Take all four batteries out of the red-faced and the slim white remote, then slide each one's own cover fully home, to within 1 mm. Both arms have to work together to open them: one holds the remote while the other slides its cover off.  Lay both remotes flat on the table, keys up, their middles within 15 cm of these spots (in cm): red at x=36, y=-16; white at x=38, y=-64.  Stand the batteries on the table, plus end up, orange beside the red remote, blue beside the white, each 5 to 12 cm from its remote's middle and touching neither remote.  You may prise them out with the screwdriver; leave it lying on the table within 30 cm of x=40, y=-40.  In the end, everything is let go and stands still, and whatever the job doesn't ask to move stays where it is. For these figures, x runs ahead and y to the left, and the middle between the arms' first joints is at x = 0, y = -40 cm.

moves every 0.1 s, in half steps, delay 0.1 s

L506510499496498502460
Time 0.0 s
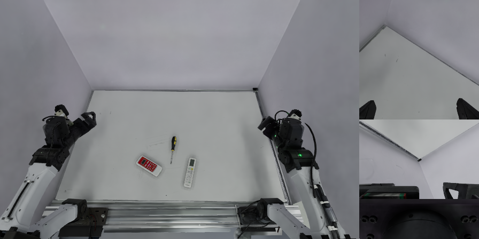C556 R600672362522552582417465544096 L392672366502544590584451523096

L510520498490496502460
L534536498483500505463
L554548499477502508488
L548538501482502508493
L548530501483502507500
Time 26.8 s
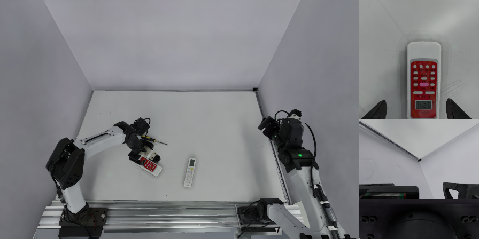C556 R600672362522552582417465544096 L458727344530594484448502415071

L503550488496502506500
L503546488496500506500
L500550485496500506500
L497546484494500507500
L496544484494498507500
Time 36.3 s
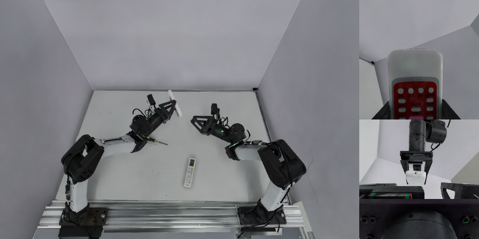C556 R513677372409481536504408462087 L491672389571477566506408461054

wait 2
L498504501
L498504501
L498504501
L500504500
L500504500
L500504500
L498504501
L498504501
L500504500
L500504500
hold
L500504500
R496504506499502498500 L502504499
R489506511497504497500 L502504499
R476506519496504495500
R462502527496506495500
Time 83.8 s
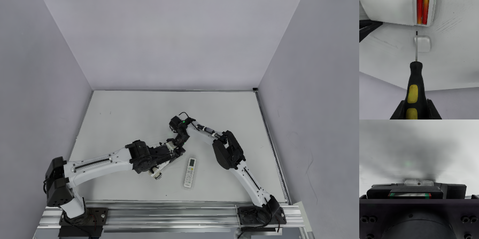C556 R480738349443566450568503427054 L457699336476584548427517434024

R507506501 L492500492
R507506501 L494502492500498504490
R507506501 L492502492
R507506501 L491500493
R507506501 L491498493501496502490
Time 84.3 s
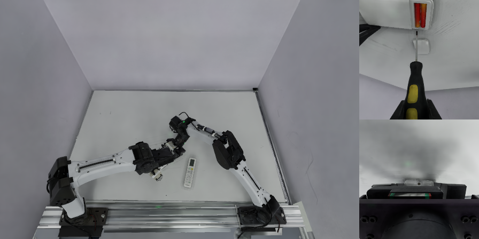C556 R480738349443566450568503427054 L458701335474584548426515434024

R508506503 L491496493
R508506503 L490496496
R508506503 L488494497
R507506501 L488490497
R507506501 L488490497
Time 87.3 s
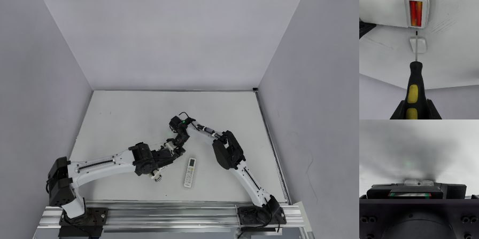C556 R480738349443566450568503427054 L456701335472583548427514433024

R508504503 L506512498
R507504501 L506512499
R507506501 L506510499
R507506501 L506510499
R507506501 L506510499
R507506501 L506510499
R507506501 L506508498
R507506501 L504504498
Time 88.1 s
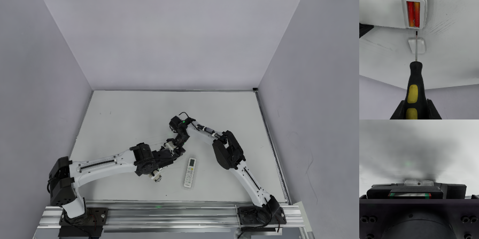C556 R480738349443566450568503427054 L456702335471583547427512433024

R508504503
R507504501
R507506501
R507506501
R508506503
R508504503 L503500497
R507504501
R507506501
R507504501
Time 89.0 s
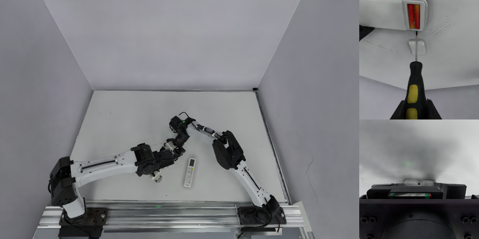C556 R480738349443566450568503427054 L457702334472583548426513434024

R507504501 L502500499
R507504501
R507506501
R507506501
R507504501
R507504501
R508504503
R508506503
R508506503
R507504501 L502498499
R507504501
R507504501 L502496499
R507504501 L502494499
R507506501 L500494500
R507504501 L497496499
R507504501 L495498498
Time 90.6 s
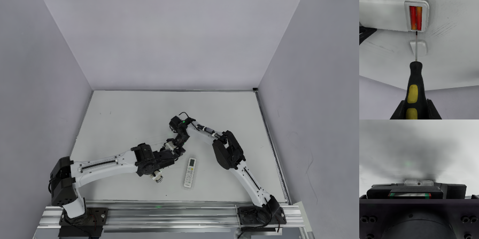C556 R480738349443566450568503427054 L457702334473584548426513434024

R507504501 L495498498
R507506501 L495498498
R507506501 L497498497
R508504503 L497498499
R508504503
R508504503
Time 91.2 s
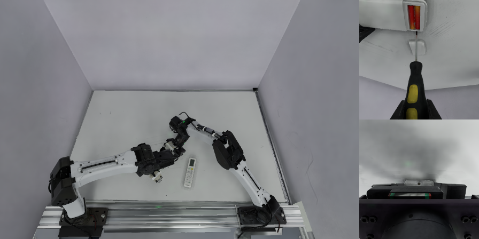C556 R480738349443566450568503427054 L457702334472583547426512434024

R507504501
R507504501
R507504501 L500500500
R507504501 L500502500
R507504501 L500504500499500503490
R507504501 L500506500
R507504501 L500508500
R507504501 L500510500
R507504501 L500512500498500505490
R507504501 L500514500
R507504501 L500514500
R507504501 L500512500
R507504501 L500510500499500503490
R507504501 L500512500
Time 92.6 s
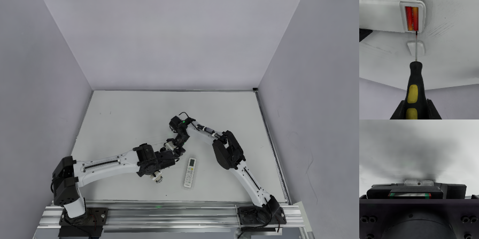C556 R480738349443566450568503427054 L457703334470583546426510433024

R508504503 L500512500
R508504503 L500510500
R507504501 L500510500
R507504501 L500510500
R507504501 L500508500
R507504501 L500508500
R507504501 L500506500
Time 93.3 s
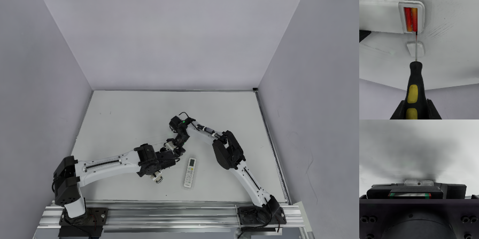C556 R480738349443566450568503427054 L457704334469583546426509433024

R507504501 L500504500
R507504501 L498504501
R507504501 L498504501
R507504501 L497504499
R508504503
R507504501
R507504501
R507504501
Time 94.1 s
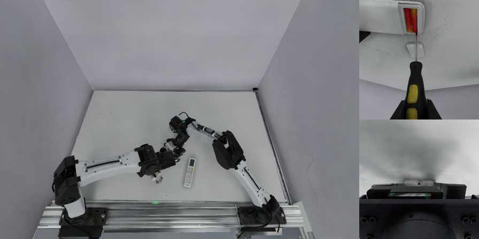C556 R480738349443566450568503427054 L457705334469583546426510433024

R507504501 L500500500499500503490
R507504501 L501502502
R507504501 L503504501
R507504501
R507504501 L503500501
R507504501 L503500503
R507506501
R507504501
R507504501
R507504501
R507504501
R507504501
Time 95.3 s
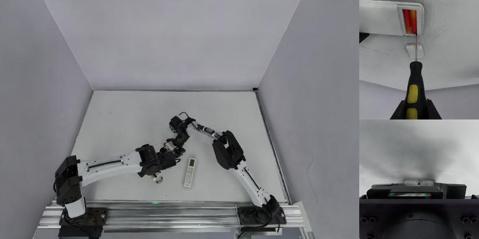C556 R480738349443566450568503427054 L457706334468583546426508433024

R507504501
R507504501
R507504501
R507504501
R507504501 L499500503497500497490
R507504501 L496500506494500496490
R507504501 L491500510490500491490
R507504501 L487500514484500487490
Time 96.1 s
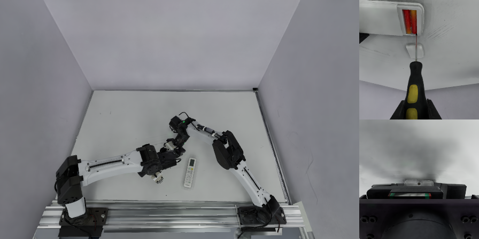C556 R480738349443566450568503427054 L457706335468583545426508433024

R507504501 L481500517480500483490
R507504501 L479502518479502481490
R507504501 L479502518481504480490
R507504501 L480504515481504480490
R507504501 L480504515481504480490
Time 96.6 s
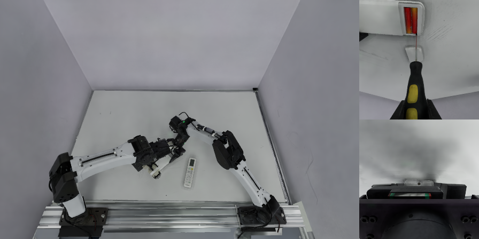C556 R480738349443566450568503427054 L454706338476591534428507431024

R507504501 L480504515481504480490
R507504501 L482504514482504479490
R507504501 L482506514483506481490
R507504501 L483506512483506481490
R507504501 L483506512483506481490
